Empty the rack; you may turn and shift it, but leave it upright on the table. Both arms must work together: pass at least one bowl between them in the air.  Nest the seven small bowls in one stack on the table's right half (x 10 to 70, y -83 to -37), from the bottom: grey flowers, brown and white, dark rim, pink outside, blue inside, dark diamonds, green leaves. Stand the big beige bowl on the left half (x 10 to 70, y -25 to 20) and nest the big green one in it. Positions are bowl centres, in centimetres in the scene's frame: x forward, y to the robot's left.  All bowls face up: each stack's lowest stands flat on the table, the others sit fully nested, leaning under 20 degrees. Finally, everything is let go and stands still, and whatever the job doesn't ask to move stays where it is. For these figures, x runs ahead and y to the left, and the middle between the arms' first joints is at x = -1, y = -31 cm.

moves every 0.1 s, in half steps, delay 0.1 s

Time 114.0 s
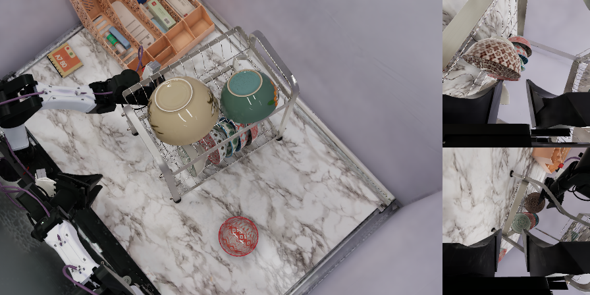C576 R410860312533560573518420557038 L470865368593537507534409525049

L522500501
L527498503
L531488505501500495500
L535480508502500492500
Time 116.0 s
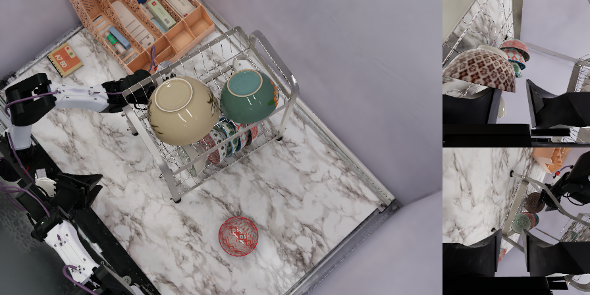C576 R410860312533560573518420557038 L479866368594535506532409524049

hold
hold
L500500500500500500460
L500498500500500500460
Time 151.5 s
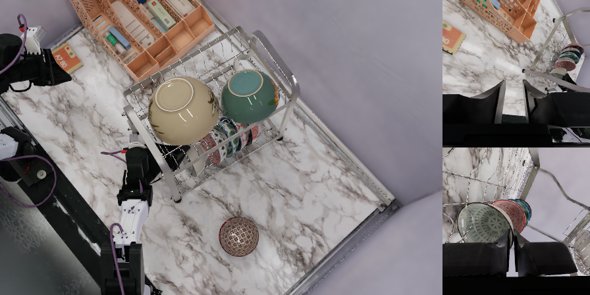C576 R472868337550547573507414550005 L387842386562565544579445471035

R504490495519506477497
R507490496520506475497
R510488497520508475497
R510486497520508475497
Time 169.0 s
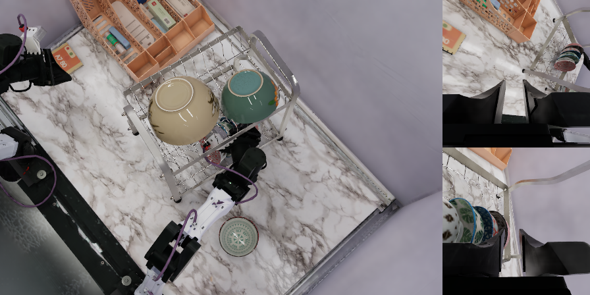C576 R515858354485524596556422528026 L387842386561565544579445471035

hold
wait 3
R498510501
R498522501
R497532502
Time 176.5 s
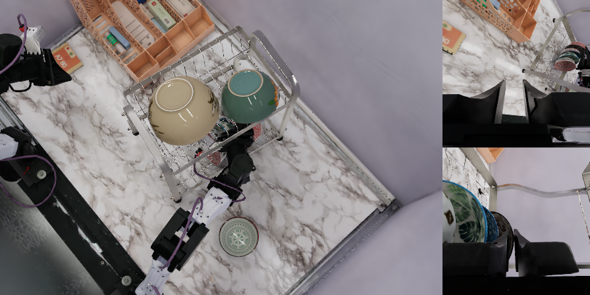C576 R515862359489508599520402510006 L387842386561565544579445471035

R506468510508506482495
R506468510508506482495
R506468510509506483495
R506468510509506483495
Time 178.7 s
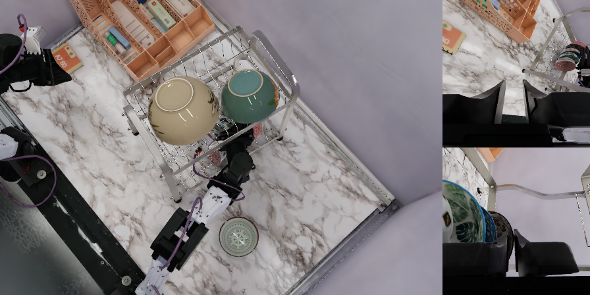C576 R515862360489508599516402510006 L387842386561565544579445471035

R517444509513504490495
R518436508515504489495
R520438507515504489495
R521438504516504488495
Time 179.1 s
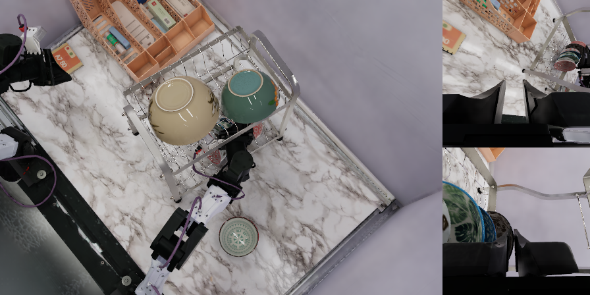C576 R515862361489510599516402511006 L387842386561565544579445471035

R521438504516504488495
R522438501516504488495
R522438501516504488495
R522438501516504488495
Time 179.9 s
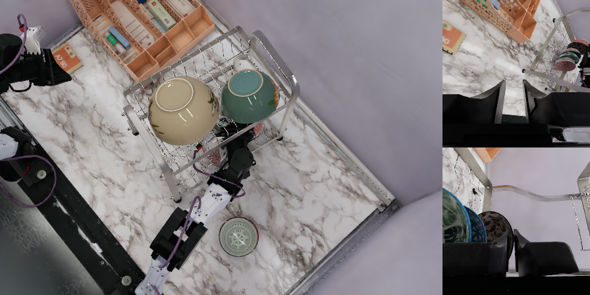C576 R515858362489507599514401509006 L387842386561565544579445471035

R511474496509504495495
R507484496505502497495
R507490496
R504496495
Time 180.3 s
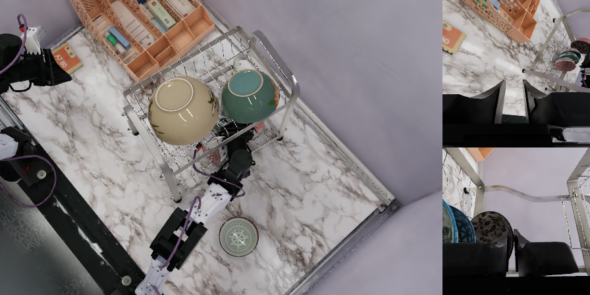C576 R516855363490503599511401504006 L387842386561565544579445471035

R504498495
R502498496
hold
hold
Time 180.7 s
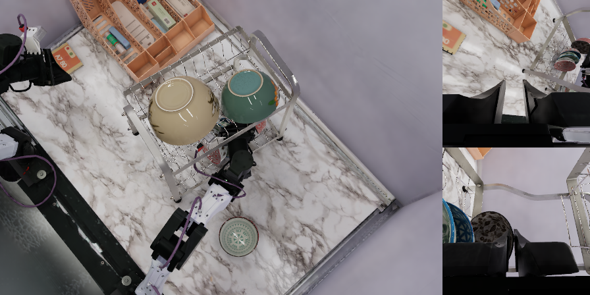C576 R517855362490503599511401504006 L387842386561565544579445471035

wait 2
R503480494499502505495
R509460488498502513495
R518450471498506513495
R523438456500508512495
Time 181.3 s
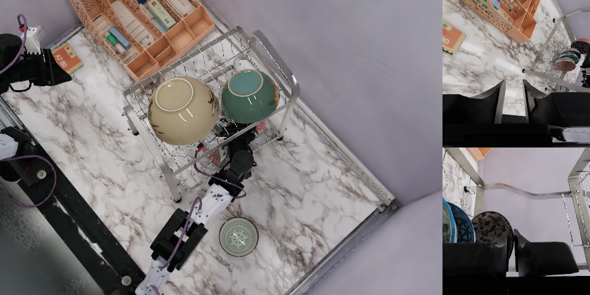C576 R517855361491504599514401505006 L387842386561565544579445471035

R529434439501510509495
R529448427500512512495
R528480417496510521495
R526506413491508528495
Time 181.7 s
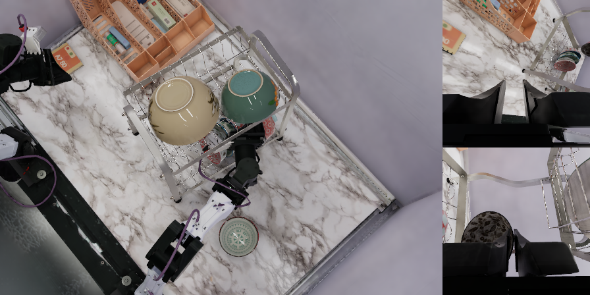C576 R524842353498500600516401500006 L387842386561565544579445471035

R515522434491504528495
R509528432490502534495
R503528429490500538495
R499526434490498538495
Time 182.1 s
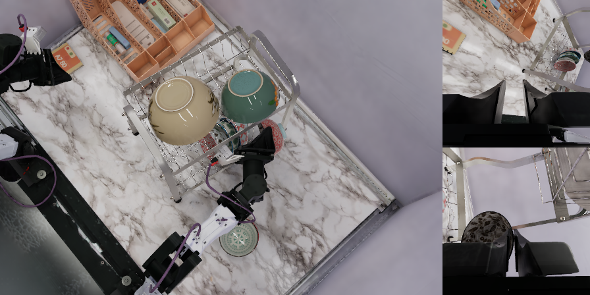C576 R530841341504501600527404500006 L387842386561565544579445471035

R502526425491498544495
R503530422491498549495
R492538442491496544495
R488544440490496550495
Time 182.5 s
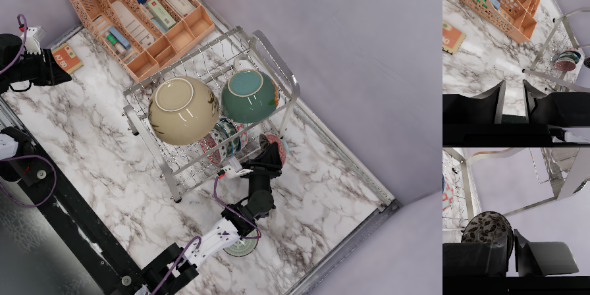C576 R534840330507503600542409500006 L387842386561565544579445471035

R485546439490494554495
R483550427491494563495
R483548420490496566495
R479546420491498568495
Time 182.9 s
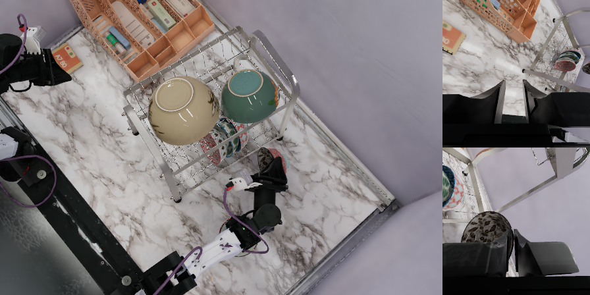C576 R536842320508506599559419500006 L387842386561565544579445471035

R469546428492498570495
R461546433491498572495
R458546432492498574495
R456544433490502575495
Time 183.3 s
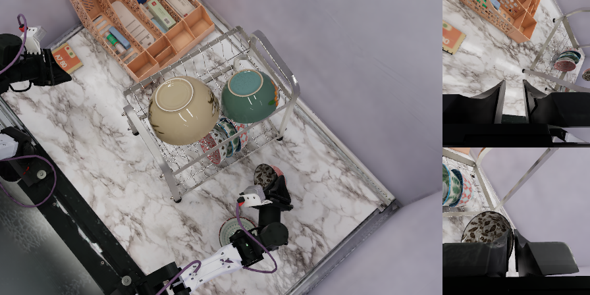C576 R538843308511510599577436498006 L387842386561565544579445471035

R454542432491504577495
R447540436490506575495
R441540439489508576495
R440546440489512576495
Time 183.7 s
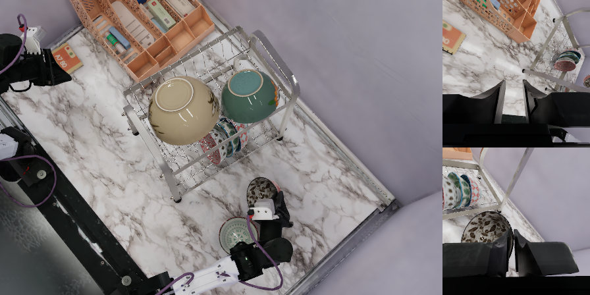C576 R536843297515514598589456493006 L387842386561565544579445471035

R439552443487514577495
R442562441487518577495
R447572441484522576495
R450582439484524576495
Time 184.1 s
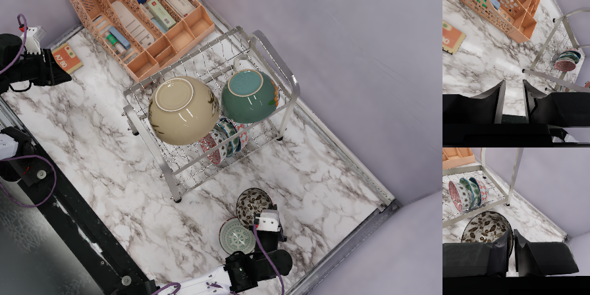C576 R533842289520521596596477485006 L387842386561565544579445471035

R452588438484526576495
R451590440488526574495
R451586448489524569495
R450578457492520562495
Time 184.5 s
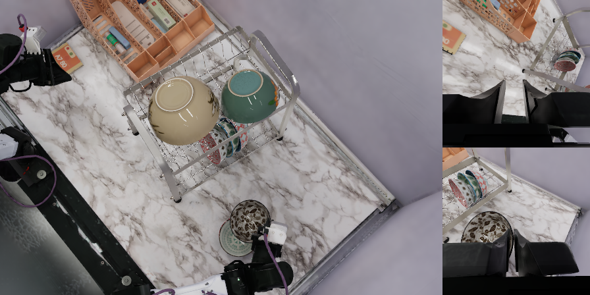C576 R531848279527532591596498472006 L387842386561565544579445471035

R454562476494512550495
R456556480496508544495
R456552484496506541495
R457552481498506540495
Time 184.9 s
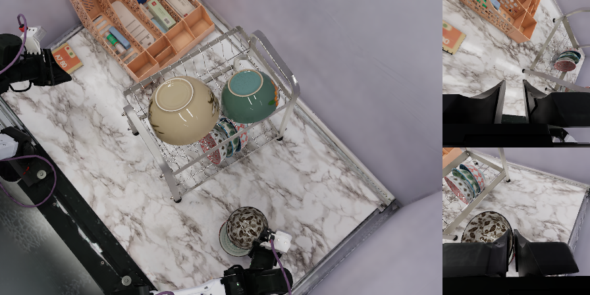C576 R530852275530539587593509464006 L387842386561565544579445471035

R458550483500506539495
R457550486500506539495
R455550487500506539495
R455548487499506538495
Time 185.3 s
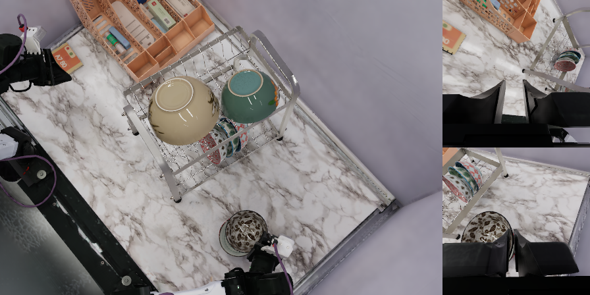C576 R529854272531542585590515459006 L387842386561565544579445471035

R457544490501504534495
R458540495502502531495
R458536499503500529495
R459534501503498529495
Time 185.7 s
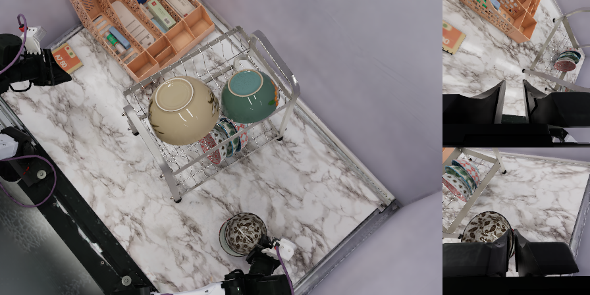C576 R529856270533544584588518456006 L387842386561565544579445471035

R460532503503498526495
R460532503503498526495
R463530503502496524495
R471518503503496517495
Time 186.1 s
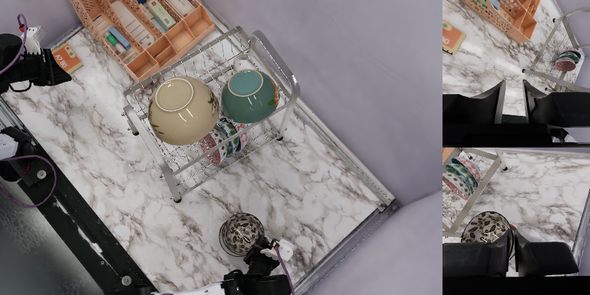C576 R526859270531546583587523456006 L387842386561565544579445471035

R484506505503496510495
R491502505503496505495
R494500506
R498498504
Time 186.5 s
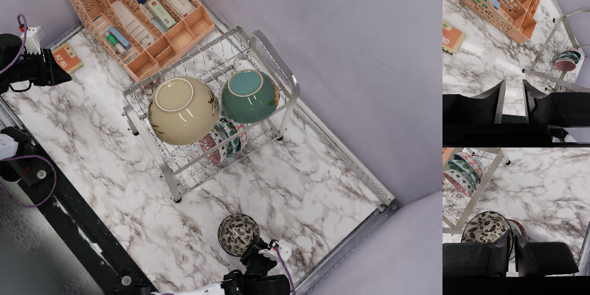C576 R524860270528548583585528456006 L387842386561565544579445471035

hold
hold
hold
hold
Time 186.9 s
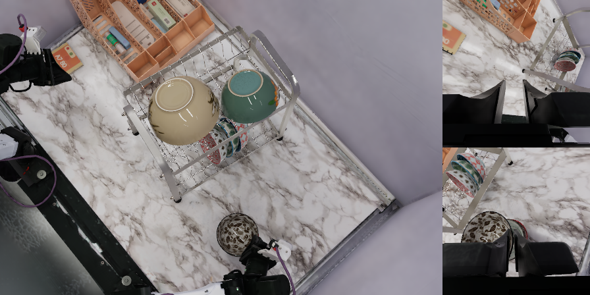C576 R523860270526547584586529457006 L387842386561565544579445471035

R504500500
R504502500
R503502501
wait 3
R512522500501500495495
R518542499503500489495
R516562500503500489495
R508574498502500492495
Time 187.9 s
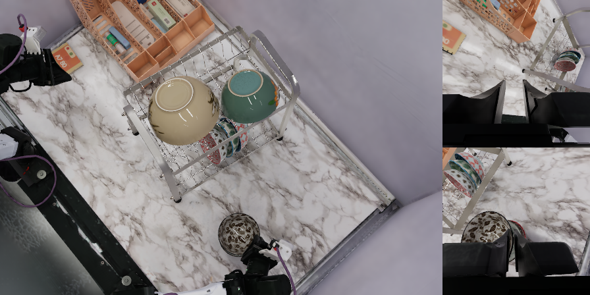C576 R524863271527546585586528458006 L387842386561565544579445471035

R505562497501500495495
R503548498501500495495
R503534498
R499528498
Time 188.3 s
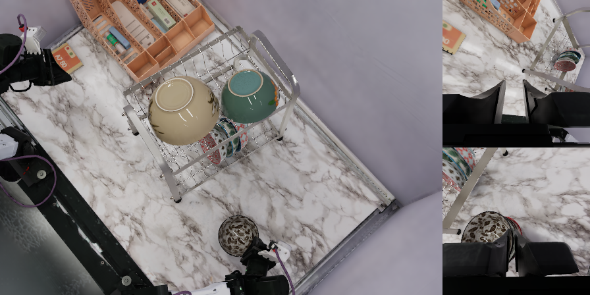C576 R524873270527546585586529457006 L387842386561565544579445471035

R499518498
R497514499
R496512498500500500516
R496512498501500502516
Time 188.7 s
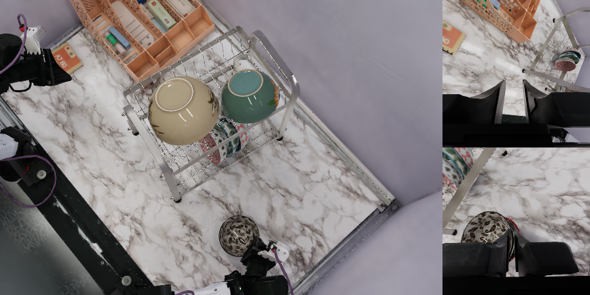C576 R525875271527545585587527458006 L387842386561565544579445471035

R494512497499500503514
R497514495
R494496485
R492476479
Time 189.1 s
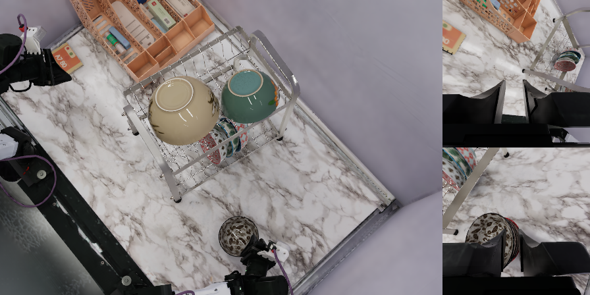C576 R525874271526544586587527459020 L387842386561565544579445471035

R493460483497500495505
R494440494498494485505
R501430522500484468500
R505432544501478458500
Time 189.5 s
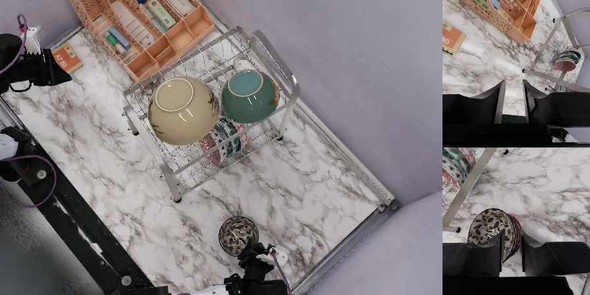C576 R523874268526545585586529458025 L387842386561565544579445471035

R501446562502472452500
R499450577504468447500
R498452580504468442500
R495456579505468441500
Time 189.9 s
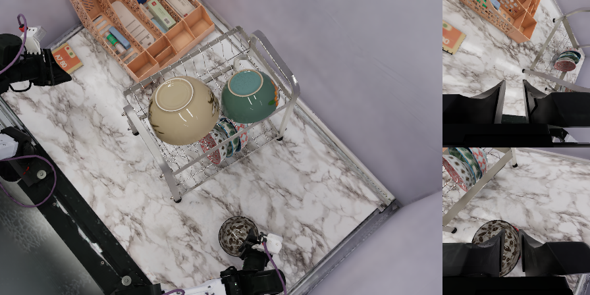C576 R523867277523539589595512470025 L387842386561565544579445471035

R492460581504470442500
R493462583505470441500
R493464587506472443500
R493468592506472446500
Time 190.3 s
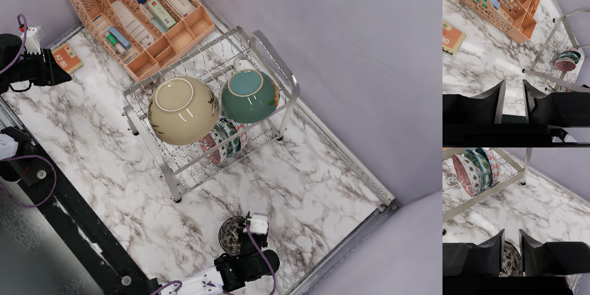C576 R521863289516531594598489486025 L387842386561565544579445471035

R494474594505474449500
R498480596504476451500
R507478572504486459500
R515466574505488458500
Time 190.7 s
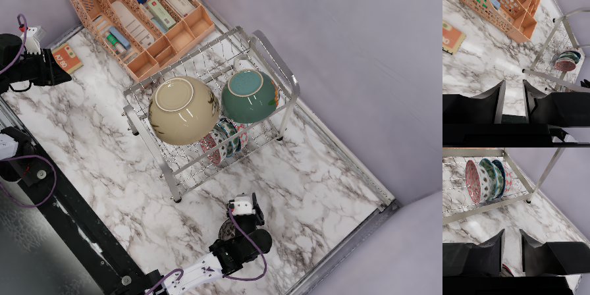C576 R517862303505526596595470503025 L387842386561565544579445471035

R518460579506490455500
R517460578504490459500
R513466585504490459500
R511468586504490456500
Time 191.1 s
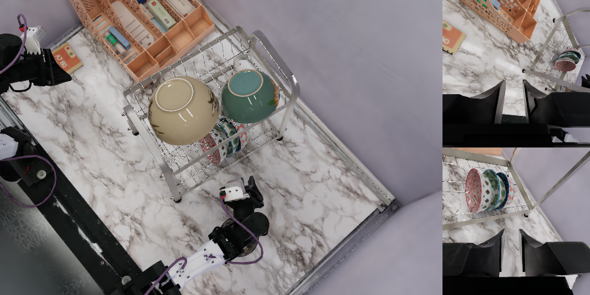C576 R516860313499523597589456511025 L387842386561565544579445471035

R514470575505492460500
R510470580505490458500
R512468584506490455500
R513468571506492459500
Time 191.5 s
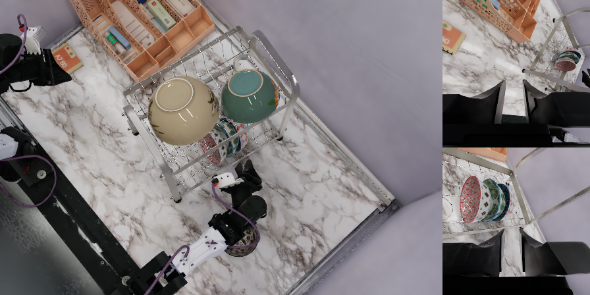C576 R514858324493522597580443518025 L387842386561565544579445471035

R506470578506492462500
R499474574505494465500
R501474566505498469500
R495480563503502477500
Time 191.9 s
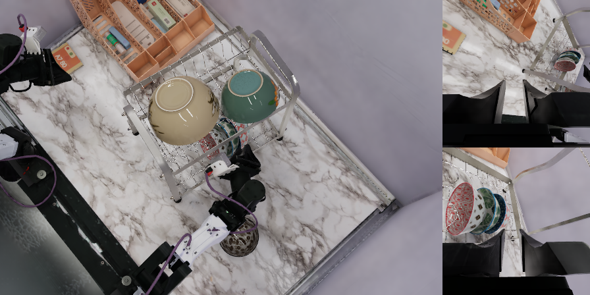C576 R513856335487520597569431523025 L387842386561565544579445471035

R496486553502506483500
R499484549501508486500
R499482547500508488500
R503486537498510489500
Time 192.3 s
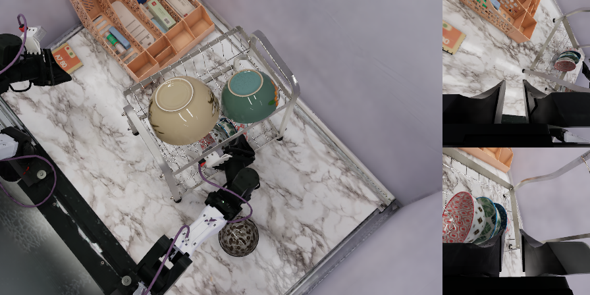C576 R509857342485521597564428525025 L387842386561565544579445471035

R507490533497510490500
R506498526496510493500
R505502525494510494500
R504502523494510494500
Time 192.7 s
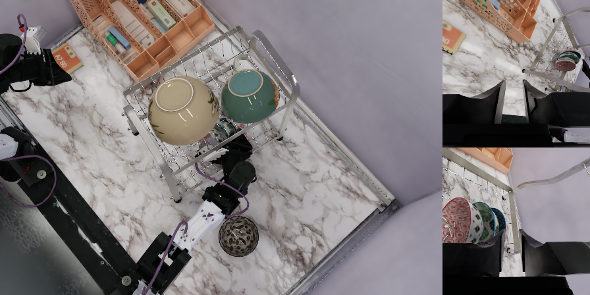C576 R508857345486522597562426525025 L387842386561565544579445471035

R505500525494508494500
R506496522494508494500
R508494518497508495500
R510494513497508495500
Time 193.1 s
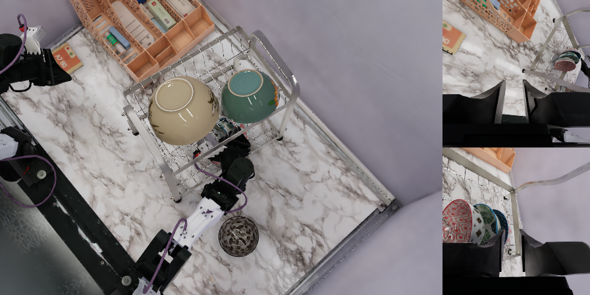C576 R507858347486524596562426527025 L387842386561565544579445471035

R509492511497508495500
R509492511497508495500
R509492511498508497500
R509490511500508496500
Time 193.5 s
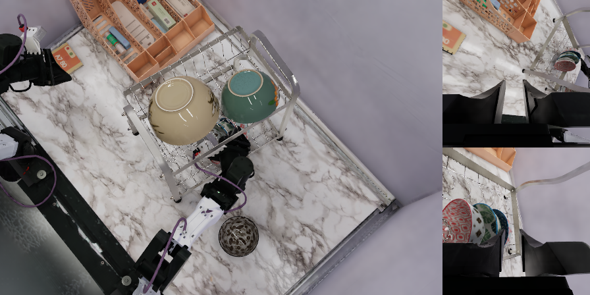C576 R507858348487525596562426527025 L387842386561565544579445471035

R506496506501506497500
R505500501
R504502500
hold
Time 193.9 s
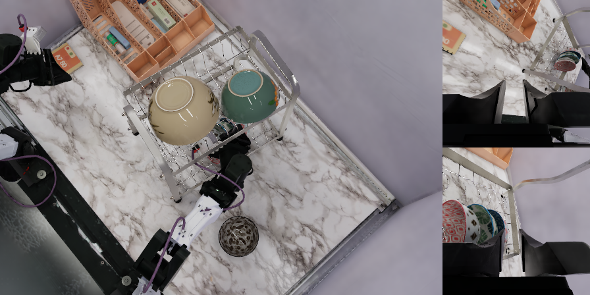C576 R508857349491525596561425525025 L387842386561565544579445471035

hold
hold
hold
hold
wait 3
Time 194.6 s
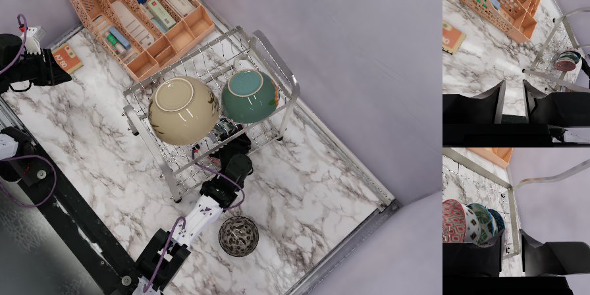C576 R508858349491525596561425525025 L387842386561565544579445471035

hold
hold
hold
hold
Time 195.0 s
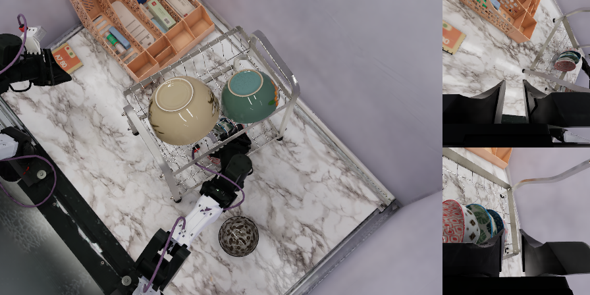C576 R509857349491525597561425525025 L387842386561565544579445471035

R497514499
R496528500
R493540500
R492554498498500501500
R491548496
R492530498
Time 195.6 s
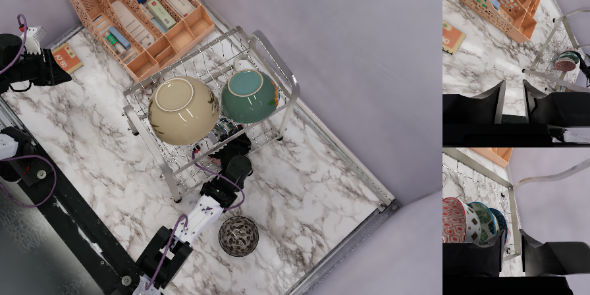C576 R509861349491524597561425524025 L387842386561565544579445471035

R493514500
R493510500
R492512498
R493516504
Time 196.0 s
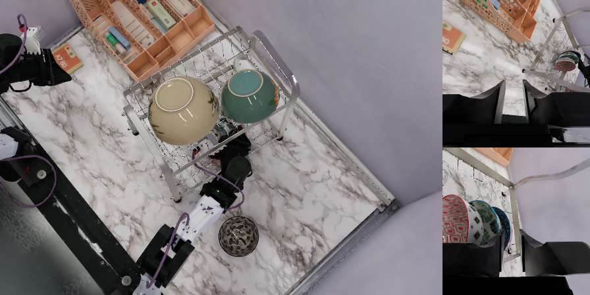C576 R509863349491523597561424524025 L387842386561565544579445471035

R497516511
R500516516
R502520520
R499518519
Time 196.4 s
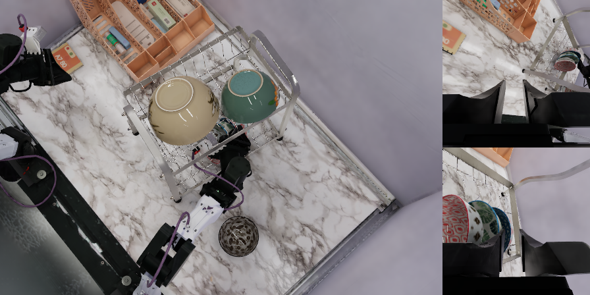C576 R509863350492522597560423523025 L387842386561565544579445471035

R499518519495500503500
R498516520493500504500
R498516524493500504500
R498516524493500504500
